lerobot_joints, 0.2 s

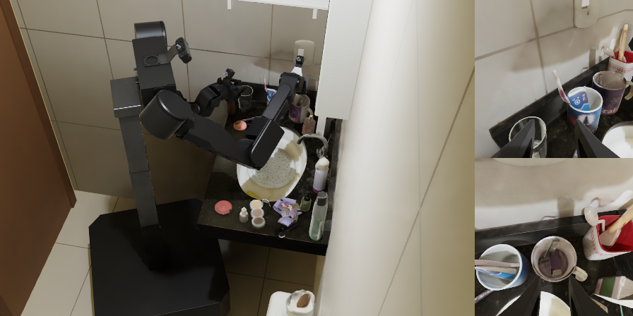R joints -50 2 43 -75 -37 12 67, 659 101 208, 40 56 -72, 83 -55 4, 24. L joints -3 -6 -42 118 -50 57 -67, 446 163 202, 86 47 -20, 46 -88 -9, 36. Torso joints 0. Base. Camera 46 -1542 1755, 14 65 -75, 98 -22 0
{"right_j1.pos": -49.6, "right_j2.pos": 1.7, "right_j3.pos": 43.5, "right_j4.pos": -75.1, "right_j5.pos": -37.3, "right_j6.pos": 12.1, "right_j7.pos": 67.1, "right_grip.pos": 24, "left_j1.pos": -3.3, "left_j2.pos": -6.0, "left_j3.pos": -41.7, "left_j4.pos": 118.2, "left_j5.pos": -49.9, "left_j6.pos": 56.8, "left_j7.pos": -66.9, "left_grip.pos": 36, "t1.pos": 0.0, "forward.pos": 0.0, "left.pos": 0.0, "turn_left.pos": 0.0}

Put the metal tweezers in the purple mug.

{"right_j1.pos": -49.6, "right_j2.pos": 1.9, "right_j3.pos": 43.5, "right_j4.pos": -75.3, "right_j5.pos": -37.3, "right_j6.pos": 12.1, "right_j7.pos": 67.1, "right_grip.pos": 24, "left_j1.pos": -3.3, "left_j2.pos": -6.0, "left_j3.pos": -41.7, "left_j4.pos": 118.2, "left_j5.pos": -49.9, "left_j6.pos": 56.8, "left_j7.pos": -66.9, "left_grip.pos": 36, "t1.pos": 0.0, "forward.pos": 0.0, "left.pos": 0.0, "turn_left.pos": 0.0}
